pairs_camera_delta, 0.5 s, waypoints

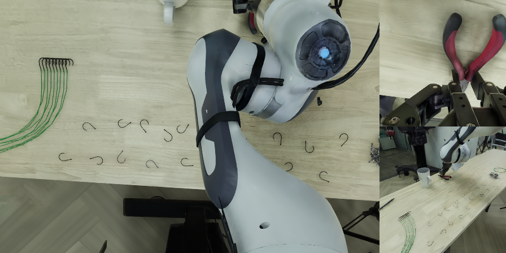R 141 -271 700, -5 -53 85, -99 15 4, 23. Camera 751, -2 15 -99

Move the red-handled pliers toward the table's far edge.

position x=-5 y=-5 z=-1 rotation rx=-1.1 ry=+0.2 rz=+0.6 grip=+31
